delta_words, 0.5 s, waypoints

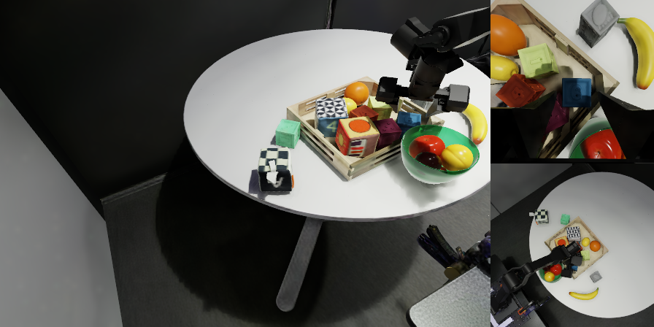R 378 489 618, 14 94 31, 92 -1 -40, 67. Camera 572, -7 72 69, 100 10 0

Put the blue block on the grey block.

R right 6 down 38 away 12 open 5
